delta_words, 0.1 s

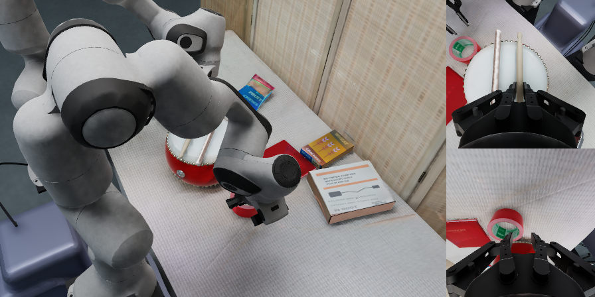R 60 911 649, -23 88 41, -87 0 -50, 40. L -76 845 895, -16 93 -34, -96 -7 27, 14. Camera 1006, 1 73 68, 100 -1 0

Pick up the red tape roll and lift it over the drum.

R left 2 down 6 away 3 tipaway 0 close 1 L right 0 tipaway 0 open 16
